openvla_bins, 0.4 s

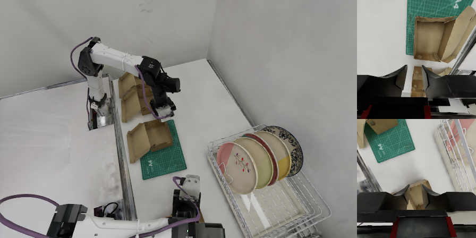R 25 304 600, 7 -16 98, 99 10 -5, 35. L -74 -33 816, 15 74 66, -92 34 -17, 45. Camera 825, 0 -54 -84

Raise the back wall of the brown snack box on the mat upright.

128 128 128 128 128 128 103 126 124 128 126 130 126 129
